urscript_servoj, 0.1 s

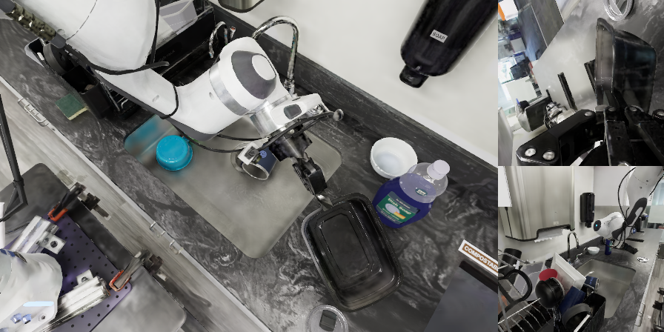R joints 0 32 -20 -112 -66 120 59, 510 -382 192, -23 -86 -45, 35 36 -86, 3. Camera 242 -416 781, 35 30 -89, 65 -76 0
servoj([0.0066, 0.5653, -0.3570, -1.9529, -1.1596, 2.0961, 1.0238])
rq_move(246)

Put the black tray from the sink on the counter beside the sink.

servoj([-0.0159, 0.7273, -0.3803, -1.8477, -1.2622, 2.1202, 0.9757])
rq_move(255)
